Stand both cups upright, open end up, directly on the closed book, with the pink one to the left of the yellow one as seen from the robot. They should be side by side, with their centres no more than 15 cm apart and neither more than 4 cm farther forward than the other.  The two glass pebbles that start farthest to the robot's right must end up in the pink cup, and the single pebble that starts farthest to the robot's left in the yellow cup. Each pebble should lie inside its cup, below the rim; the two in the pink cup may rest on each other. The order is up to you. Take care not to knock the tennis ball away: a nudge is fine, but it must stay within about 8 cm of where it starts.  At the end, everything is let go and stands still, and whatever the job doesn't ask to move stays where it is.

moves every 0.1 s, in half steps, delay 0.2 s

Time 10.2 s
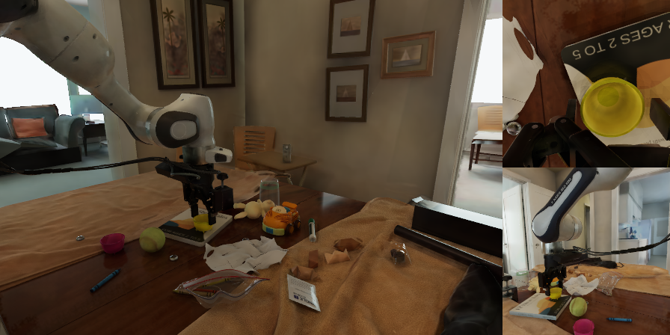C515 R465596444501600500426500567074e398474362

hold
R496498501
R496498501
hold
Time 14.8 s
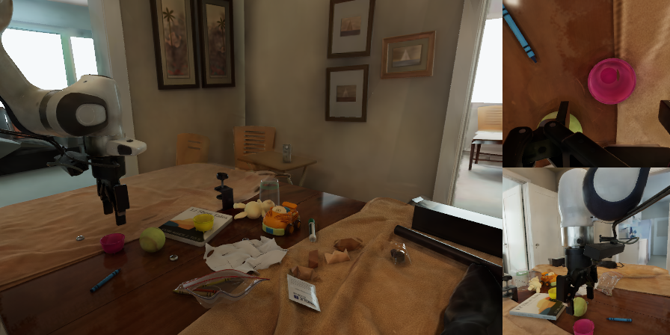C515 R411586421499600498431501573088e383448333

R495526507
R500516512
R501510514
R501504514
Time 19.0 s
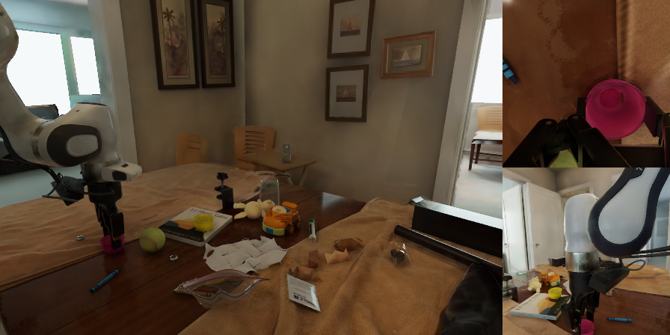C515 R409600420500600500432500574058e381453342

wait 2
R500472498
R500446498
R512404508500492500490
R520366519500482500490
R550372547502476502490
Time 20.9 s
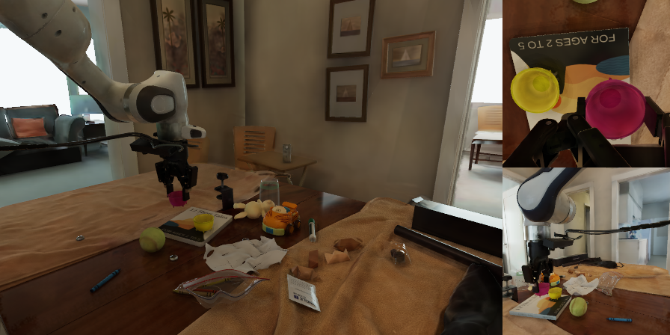C515 R447585455500600499411500545058e395469358

R514552530502468500490
R509532525504468499490
R510520522506468499490
R510512520506474499490
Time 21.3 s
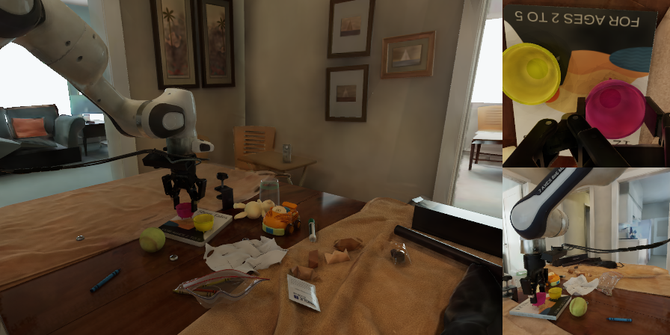C515 R449595457500600497405501532058e398476364

R512510518506482499490
R512506518506488499490
R512504518506490499490
R512504518506492497517
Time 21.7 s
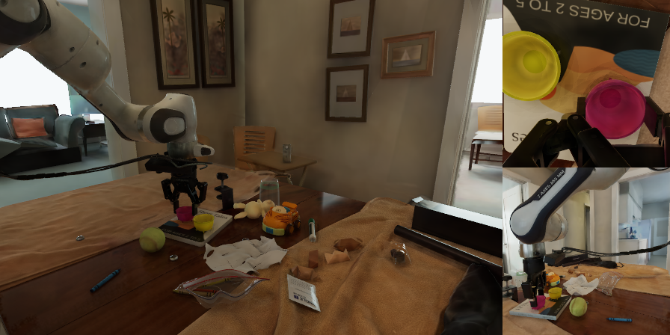C515 R448596458499600497403500525058e399478364

R511504516506492497517
R511504516506492497517
R511504516506492497516
R509502513504494497507
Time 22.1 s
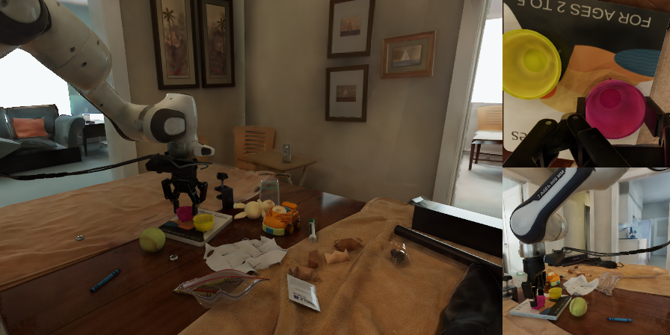C515 R449596458499600498403500524067e399478364

R506500509
R503496506
R502496502
hold
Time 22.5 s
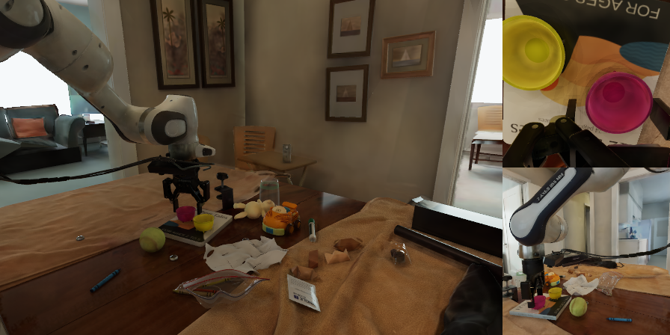C515 R450597460500600500402500522074e399479365

hold
hold
hold
hold
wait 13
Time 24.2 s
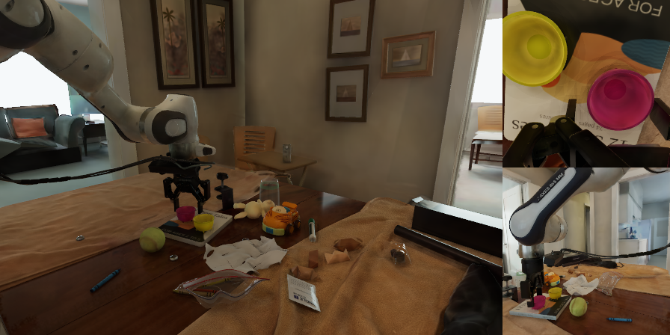C515 R450597460501600499402501521074e399478364

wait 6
R493472497
R489446496
R450434481500498502500
R410432465500494502500
R370452448500492500473
R347472436500490500473
R342486431502490498477
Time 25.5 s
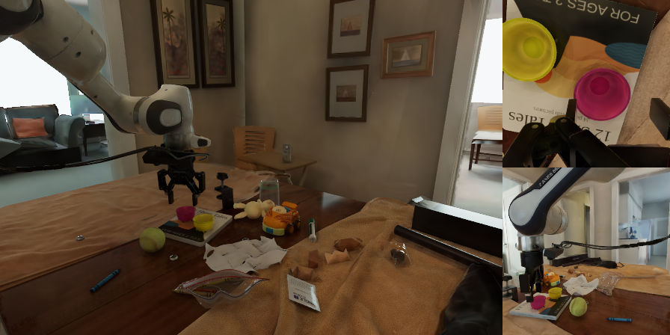C515 R441588458499600499402500518070e396472360

R347494428502490498487
R353496427504492497500
R358494428504492499500
R362492431504492499500
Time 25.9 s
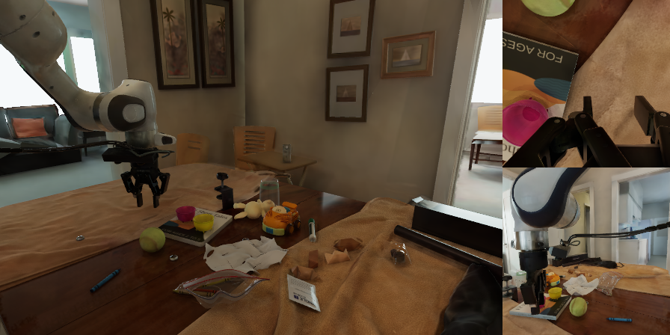C515 R420587451500600498401500511047e388463353

R367490436504492499500
R379492442506492499500e483458442
R390496448506492499500e488466451
R410508456506492499500
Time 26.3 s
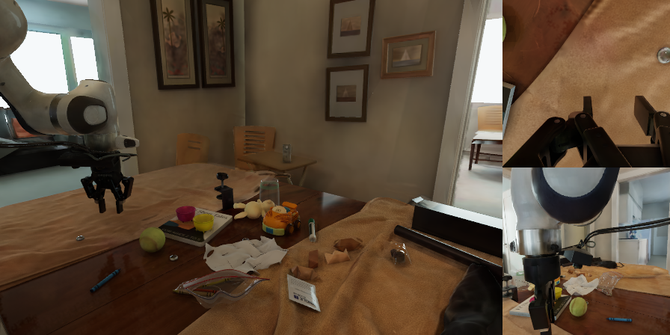C515 R394588441500600497400500504047e381456345

R428518465504492501500
R453530477504492499500
R471540487504492499500
R489538498
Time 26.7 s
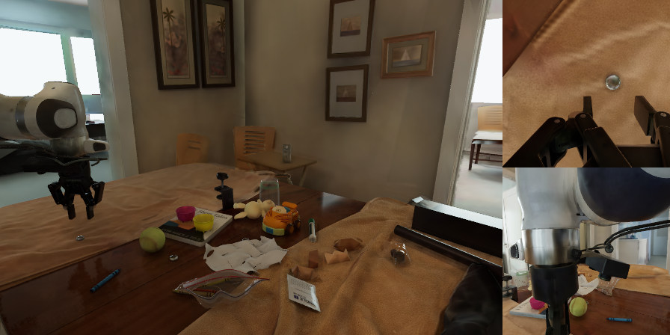C515 R381589435500600498400500498047e379453341

R501536506
R506526511
R509518515
R507512515
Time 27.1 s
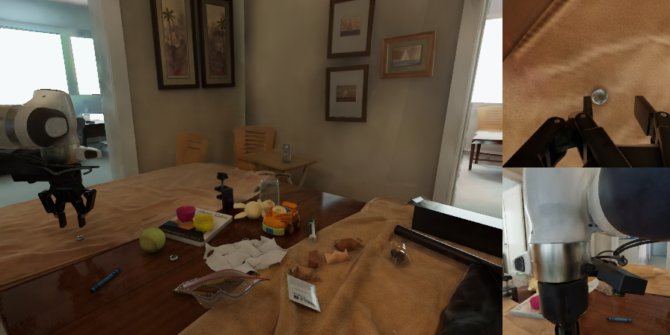C515 R378594432500600498400500495047e378454341

R507508515
R507508515
R507508515
R507508513
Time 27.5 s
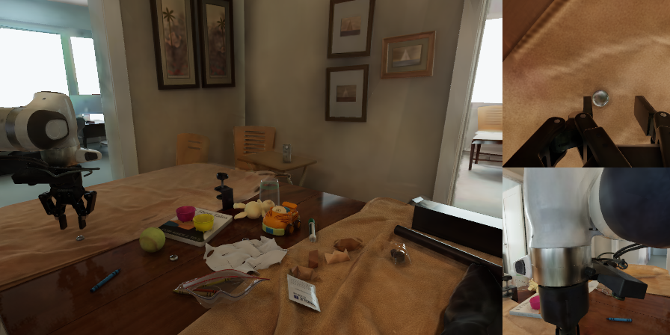C515 R378595432500600498400500495047e378454342

R506506509
R505504507
R503500506
R499498506
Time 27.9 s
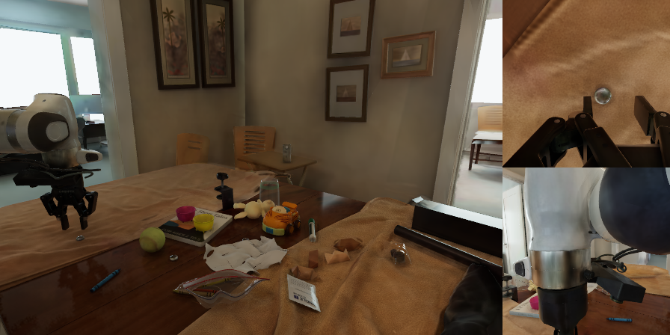C515 R379596433501600499400501495047e378455343

R497498505
R495498505
R496500503
hold
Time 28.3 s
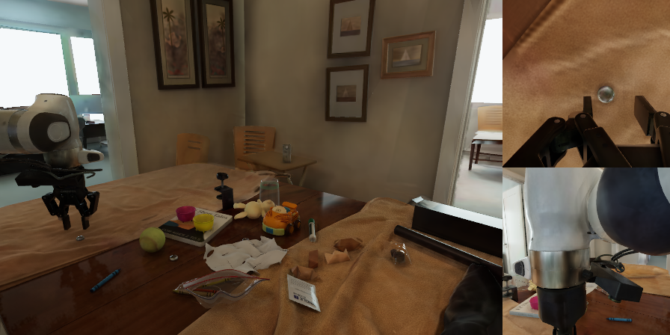C515 R379596433500600500400500495047e378455343

hold
hold
hold
hold
